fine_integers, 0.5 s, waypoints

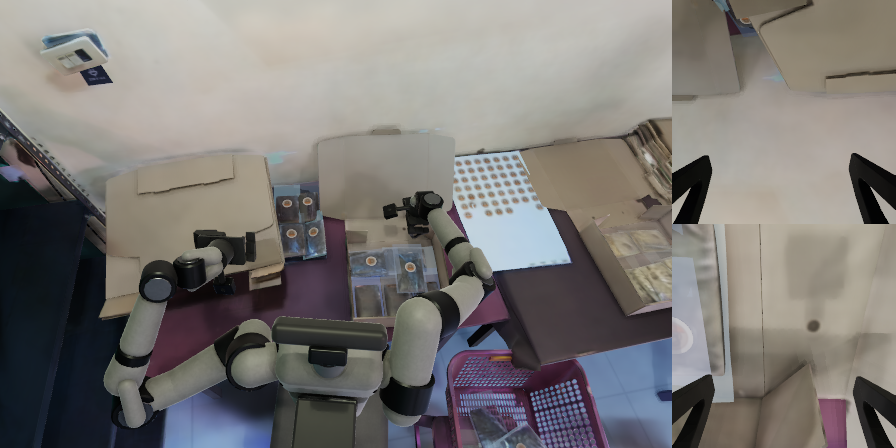R 547 -236 79, 0 1 -100, 99 13 0, 89. L 281 252 415, 79 -3 -61, 0 100 -4, 89. Camera -181 -17 1263, 51 3 -86, 7 -100 1
54704,-23601,7925,-20693,-23603,-134,8939,28055,25206,41537,-186,22257,-461,8908

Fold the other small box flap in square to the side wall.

54576,-25835,7859,-20964,-23448,31,8998,28055,25206,41537,-186,22257,-460,8907
